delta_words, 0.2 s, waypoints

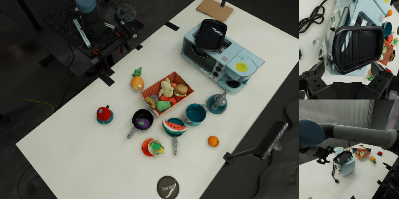R 423 745 994, -23 80 -55, -31 -60 -74, 85. Camera 1066, 0 89 45, 100 0 0

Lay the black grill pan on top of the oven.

R up 1 near 1 tipaway 0 open 1
